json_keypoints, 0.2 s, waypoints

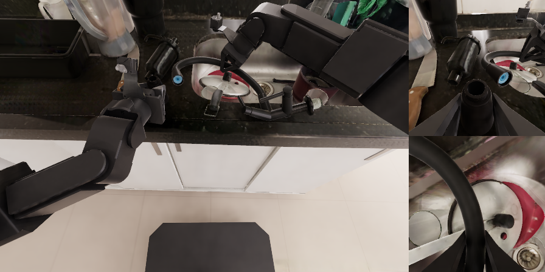R 691 -43 161, 18 40 -90, 85 -52 -6, 20. L 541 144 222, 93 -20 -29, -20 -98 2, 39. Base. Camera 218 27 546, 50 -1 -86, -1 -100 0
{"right": {"points": [669.7, -90.4, 269.4, 674.4, -32.6, 162.4, 708.3, -53.3, 160.1]}, "left": {"points": [428.7, 167.6, 257.0, 534.8, 114.6, 222.1, 546.9, 172.8, 221.2]}, "base": [0.0, 0.0, 0.000]}

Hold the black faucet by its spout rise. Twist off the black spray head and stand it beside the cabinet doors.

{"right": {"points": [670.3, -91.2, 269.1, 683.3, -39.3, 161.3, 700.3, -49.7, 160.2]}, "left": {"points": [428.8, 167.8, 251.1, 538.8, 134.0, 215.7, 542.9, 153.6, 215.4]}, "base": [-0.2, 0.0, 0.000]}
